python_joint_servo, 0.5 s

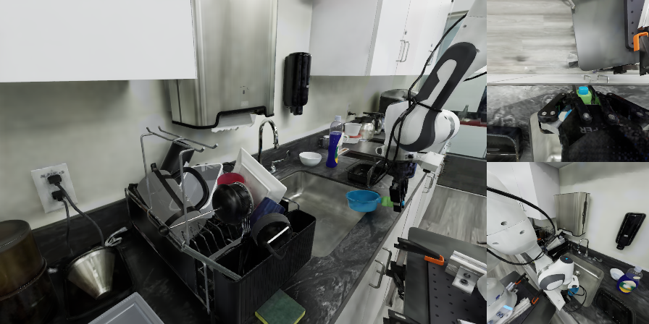R joints -71 14 17 -152 -27 155 -21, 221 -300 45, -17 3 -98, 17 99 0, 34. Camera 257 565 464, 54 -77 -35, -82 -57 0
arm.servo_j([-1.243, 0.243, 0.289, -2.653, -0.473, 2.703, -0.366])
arm.gripper.move(0.034)

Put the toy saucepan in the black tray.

arm.servo_j([-1.319, 0.079, 0.373, -2.666, -0.092, 2.714, -0.461])
arm.gripper.move(0.000)
